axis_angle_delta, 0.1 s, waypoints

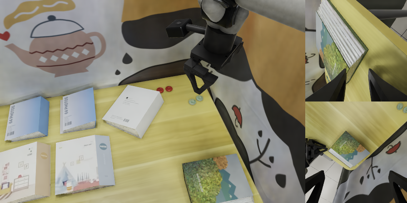R 404 -142 365, 0 3 -100, 67 -74 -3, 89. L 209 -72 28, 36 -73 -58, -26 52 -82, 31. Camera 31 66 791, 61 -13 -78, -21 -98 0

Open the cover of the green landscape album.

left position: 0.5 1.1 0.2; rotation: -0.05 -0.08 -1.00 5.1; gripper: 3.2
